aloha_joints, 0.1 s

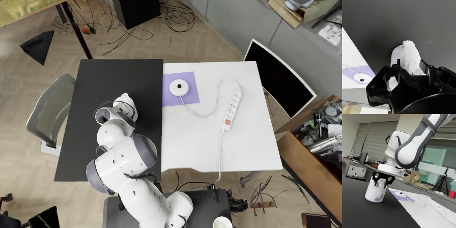R joints 44 24 -22 -129 -27 171 60, 575 229 135, 40 -6 -91, 16 99 0, 58. Camera -34 -22 1359, 45 -3 -89, -6 -100 0
[0.768, 0.416, -0.388, -2.255, -0.472, 2.981, 1.045, 0.66]

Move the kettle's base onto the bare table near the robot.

[0.762, 0.400, -0.383, -2.261, -0.469, 2.970, 1.036, 0.66]
